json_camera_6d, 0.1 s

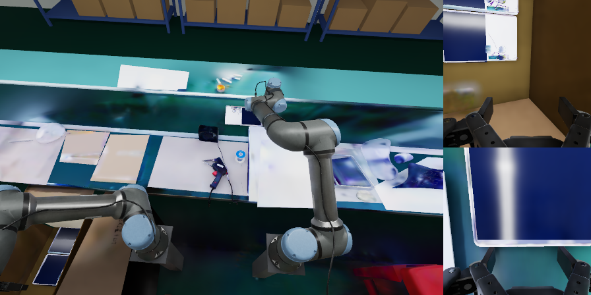R 284 -195 1458, -3 53 85, 6 -85 53, 80. L -922 642 990, 31 55 77, 95 -14 -27, 84. Camera 1079, 2 -57 -82
{"right": {"position": [0.284, -0.195, 1.458], "rotation": [-0.998, -0.068, 0.003, 0.059, -0.845, 0.531], "gripper": 0.080}, "left": {"position": [-0.922, 0.642, 0.990], "rotation": [0.040, -0.820, 0.571, 0.951, -0.144, -0.272], "gripper": 0.084}}

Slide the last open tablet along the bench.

{"right": {"position": [0.267, -0.195, 1.460], "rotation": [-0.998, -0.069, 0.004, 0.060, -0.843, 0.534], "gripper": 0.080}, "left": {"position": [-0.915, 0.633, 0.978], "rotation": [0.041, -0.820, 0.571, 0.951, -0.144, -0.274], "gripper": 0.084}}
